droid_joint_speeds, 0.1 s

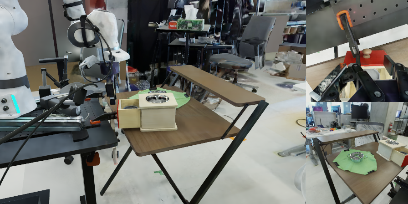R joints -23 4 8 -162 -7 168 8, 368 -85 112, 4 -2 -100, 26 97 0, 50. Camera 213 -1038 486, 30 88 -37, 95 -32 0

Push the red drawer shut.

[0.26, 0.42, -0.52, -0.11, -1.00, 0.58, 0.76, 0.90]
